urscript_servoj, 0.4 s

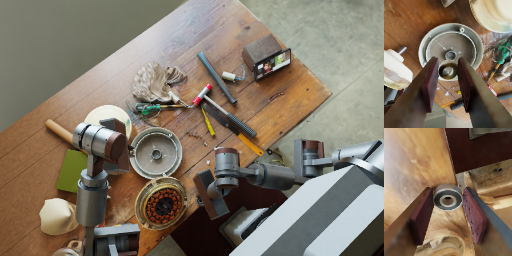R joints 113 -112 -131 -86 6 105 154, 232 85 17, 6 22 -97, -96 28 1, 31. L joints -132 -93 132 -95 -41 119 -117, 496 171 177, -7 -18 -98, 84 -54 4, 20. Camera 206 153 1206, 21 -18 -96, -65 -76 0
servoj([1.9701, -1.9508, -2.2860, -1.4946, 0.1132, 1.8356, 2.6910]) # right
rq_move(161) # right
servoj([-2.2969, -1.6227, 2.3009, -1.6591, -0.7190, 2.0777, -2.0413]) # left
rq_move(195) # left

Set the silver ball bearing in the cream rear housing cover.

servoj([2.0399, -1.9734, -2.2333, -1.5277, 0.1424, 1.9461, 2.6296]) # right
rq_move(255) # right
servoj([-2.2969, -1.6274, 2.3067, -1.6565, -0.7200, 2.0773, -2.0372]) # left
rq_move(255) # left
